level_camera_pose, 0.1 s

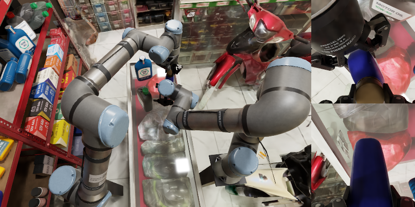R 63 917 611, 10 82 56, -98 -1 18, 58. L 66 821 643, 0 100 0, -82 0 57, 43. Camera 1025, -2 88 48, 100 2 0
R516729403510582556402499518058 L517705411500600500418500557043

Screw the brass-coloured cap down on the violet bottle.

R516729402510582556402499518088 L517705411500600500418500557065
